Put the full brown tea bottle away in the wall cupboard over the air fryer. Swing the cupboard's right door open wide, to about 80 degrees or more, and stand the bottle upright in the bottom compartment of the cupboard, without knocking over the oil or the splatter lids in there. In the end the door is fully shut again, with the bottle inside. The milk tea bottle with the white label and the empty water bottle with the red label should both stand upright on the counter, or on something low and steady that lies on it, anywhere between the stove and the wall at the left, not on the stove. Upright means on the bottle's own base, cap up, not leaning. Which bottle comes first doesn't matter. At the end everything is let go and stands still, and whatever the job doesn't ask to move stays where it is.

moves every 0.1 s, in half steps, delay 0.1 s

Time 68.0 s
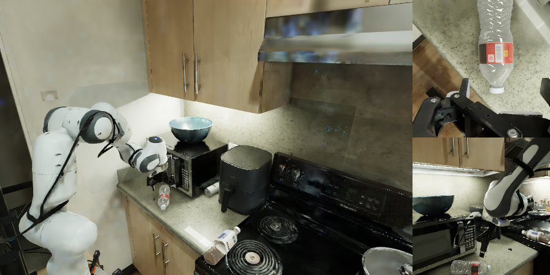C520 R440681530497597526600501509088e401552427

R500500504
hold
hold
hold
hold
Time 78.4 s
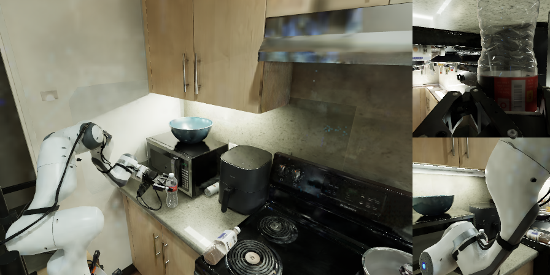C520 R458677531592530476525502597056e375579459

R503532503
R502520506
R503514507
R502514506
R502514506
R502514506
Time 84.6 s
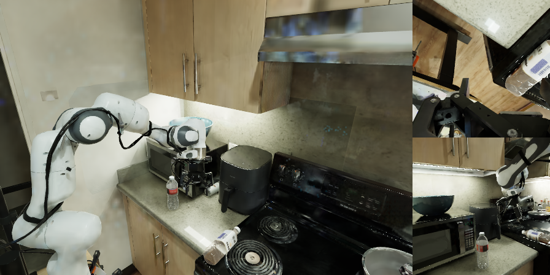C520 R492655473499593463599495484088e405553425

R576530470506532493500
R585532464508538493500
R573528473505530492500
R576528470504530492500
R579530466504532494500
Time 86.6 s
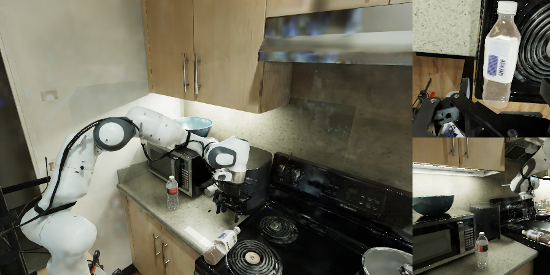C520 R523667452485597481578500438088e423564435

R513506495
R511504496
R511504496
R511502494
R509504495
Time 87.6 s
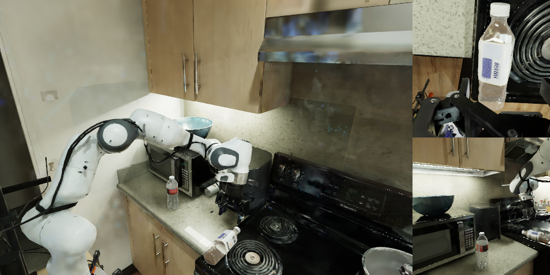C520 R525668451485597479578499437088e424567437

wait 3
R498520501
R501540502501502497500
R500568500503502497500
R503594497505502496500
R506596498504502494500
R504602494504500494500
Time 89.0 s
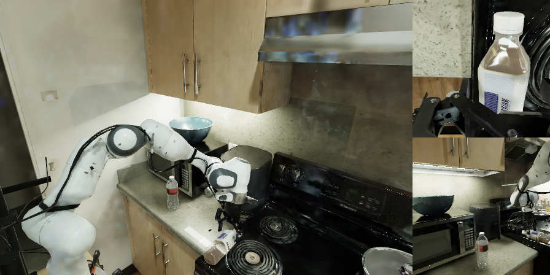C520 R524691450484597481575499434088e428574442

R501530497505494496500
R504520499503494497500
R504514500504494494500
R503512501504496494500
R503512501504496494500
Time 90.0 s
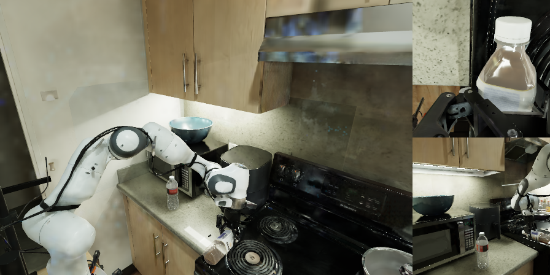C520 R524696450486597482576499435065e429575443

R497500499502500499460
R497500499500500500460
R497500499500500500460
hold
hold
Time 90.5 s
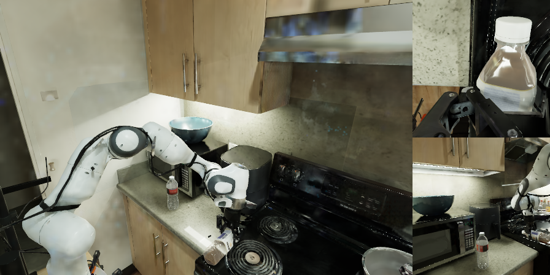C520 R524696450487598483576499435062e429574442

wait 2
R493482505503500501490
R491462510
R485438523513496500490
R480414533519494499490
R474404544532490501490
R466404553542488499490
R464416558551488500490
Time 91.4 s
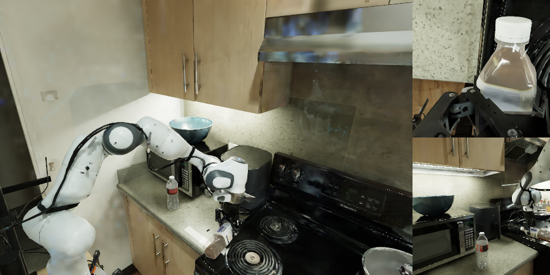C520 R523686455488599494579506439062e426567436

R464428558555488499490
R467438555557486498490
R470444552557486498490
R474448550556486496490
R476450550555486494490
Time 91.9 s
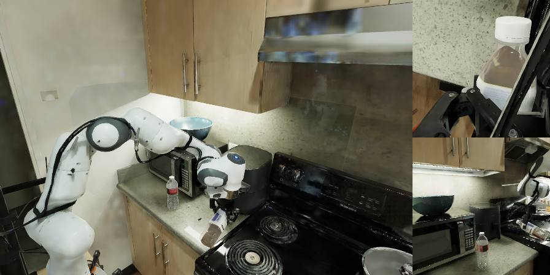C520 R517676465487596524584524450062e421559426

R479456548554488491490
R481460546555488488490
R482466543554488484490
R483472540553488482490
R486478537550490479490
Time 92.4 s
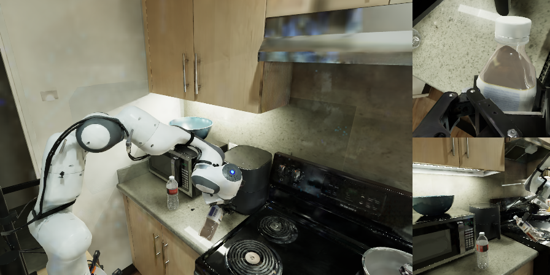C520 R513670474489583555589532469062e420555418

R487482535549490477490
R488486532550490475490
R490490529550490473490
R489492528550490473490
R493494526552492472490
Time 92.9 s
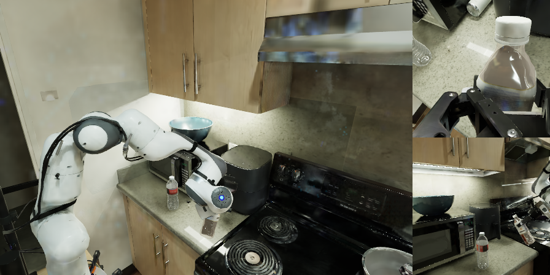C520 R510670480497564577596524483062e420554416

R496498525550492473490
R502502523546492474490
R507504519537494478490
R509504518533494479490
R510502520535494479490
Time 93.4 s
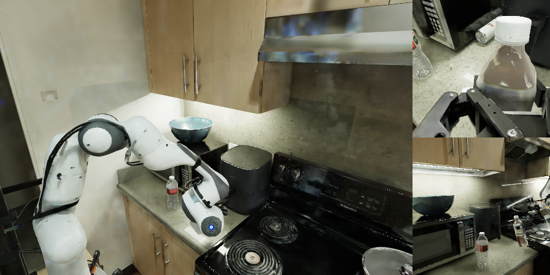C520 R507671483502542591599511492062e424556416

R511500517530496483490
R512500515529496485490
R513500512525496487490
R514496510520498490490
R515494507513498495490
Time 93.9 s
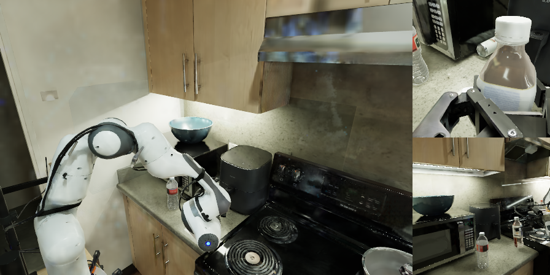C520 R506673485503528596600501496062e429559418

R517492506510498498490
R517488506508498499490
R519488506509500501490
R518494504506500500490
R515500501
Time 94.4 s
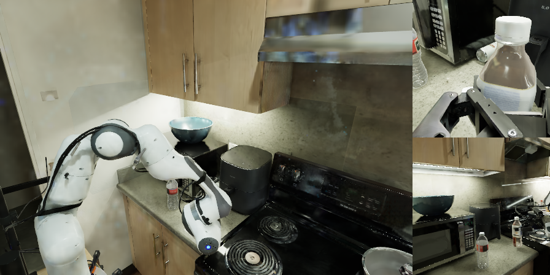C520 R507672486504524597600500496062e430561419

R509504501
R504504500
hold
hold
hold
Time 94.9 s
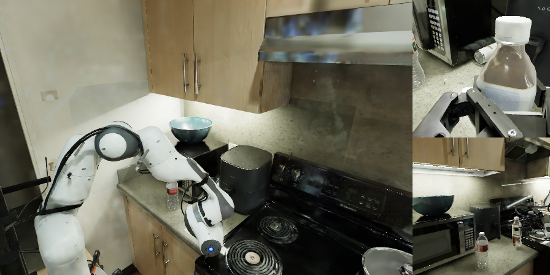C520 R508672486503522597600500497062e432562420

R498496501
R496498501
R496498501
R496498501
R496498501
R498498501
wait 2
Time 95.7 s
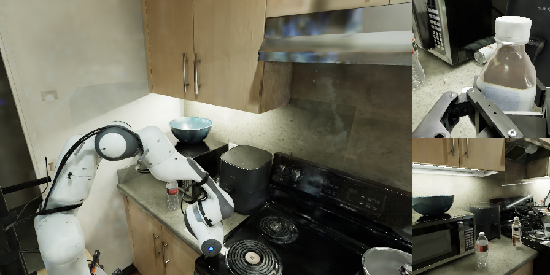C520 R508672486503523597600499497062e432562420

hold
R499512498
R497526499
R497540499
R497554499
R498552501
R499544503
R501530504
R504520505
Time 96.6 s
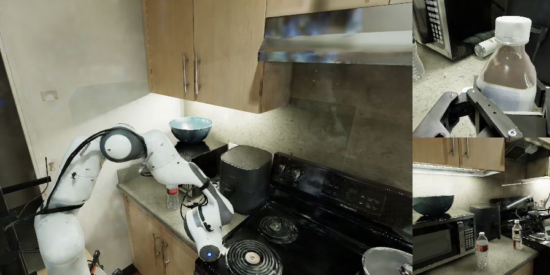C520 R508678485504523597600501496062e434565422

R504522505
R503522503
R503522503
R503522503
R503524503
R503524503
R503524501497498499526
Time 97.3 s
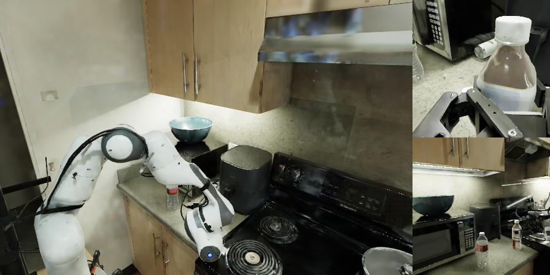C520 R508678486504522598600501496062e435566422

R501524497497500499526
R500524496496500500526
R500518496496500501520
R504502499498502501511
R506488500
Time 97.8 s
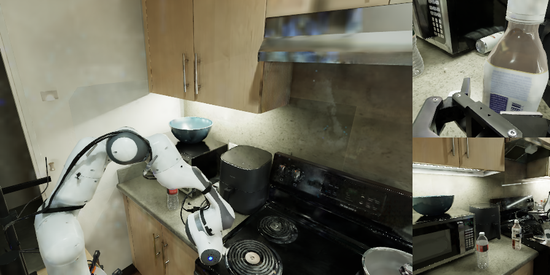C520 R507683486503523597600500497087e437568424

R506482500
R502484499
R497486499
R496488500
R493492498
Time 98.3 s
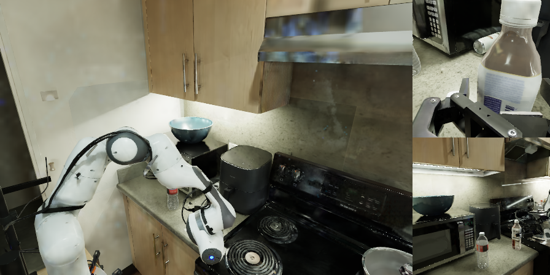C520 R509682486503523597600499497088e437568423

R493496498
R492500496
R493496488
R496490478
R498480460
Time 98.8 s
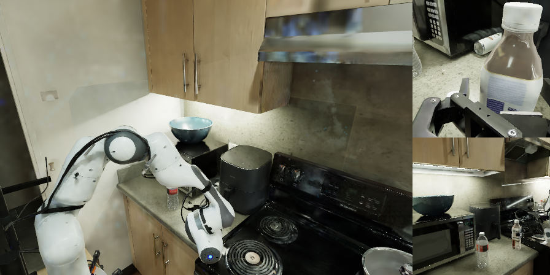C520 R508681486504523597600500496088e436567422

R498470443
R494462427
R491458424
R488458434
R486462445504494500500
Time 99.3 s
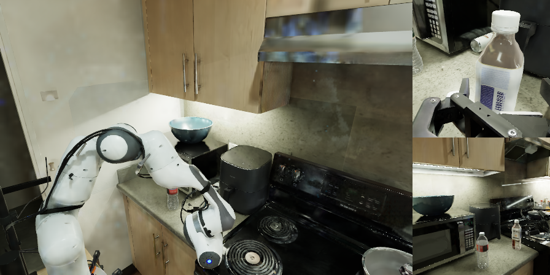C520 R509677476506524597600499494088e434563418

R485468459504492500500
R485474465505492502500
R487478471503492503500
R487480477503494503500
R488482479503494501500
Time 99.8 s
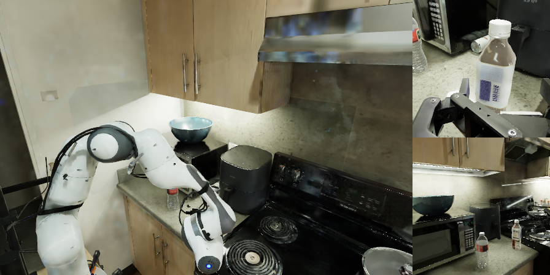C520 R509673468506524597600499494088e433560414

R488482479503494501500
R490482478503492501500
R489480476504494500500
R491484482504494500500
R489486487504494500500
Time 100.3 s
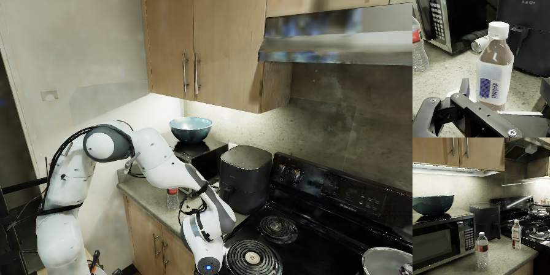C520 R509671465506524597600499493088e432559412

R488490492503492501500
R489490493503492501500
R490490495503492501500
R492490495504494500500
R494492496503494501500
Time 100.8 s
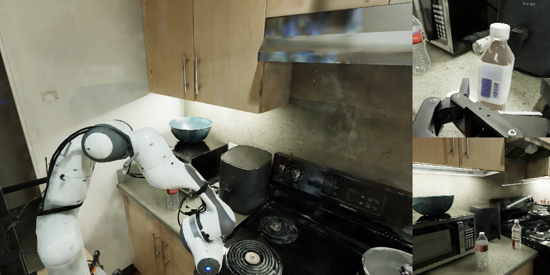C520 R508670465505524597600499495088e431559412

R497496497
R500502500
R503502503
R504504505
R504504505
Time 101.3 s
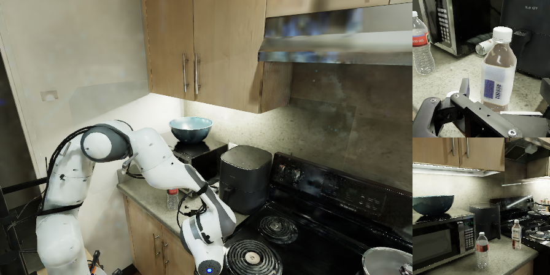C520 R507669463503522597600500497088e431559411

R503506503
R503506503
R503508501
R502506499
R502506499
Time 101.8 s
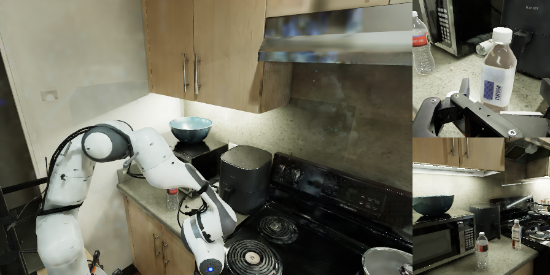C520 R507669464503523597600500497088e431559412

hold
hold
hold
hold
hold
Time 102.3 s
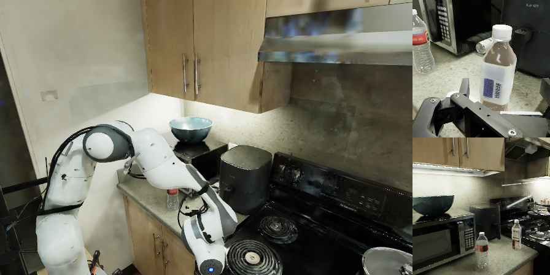C520 R507670464503523597600500497088e432560412

hold
hold
hold
hold
hold
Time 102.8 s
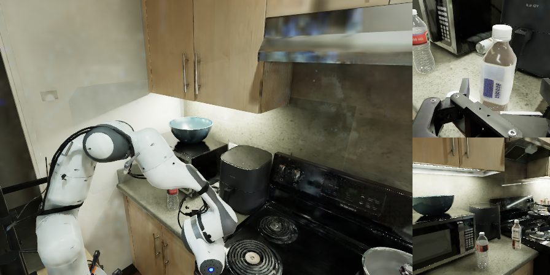C520 R507670464503523597600500497088e432560412

hold
hold
hold
hold
hold
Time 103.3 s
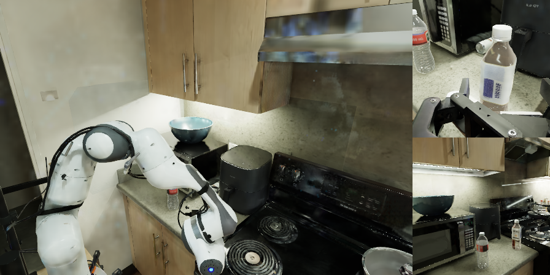C520 R507670464503523597600500497088e432560412

done
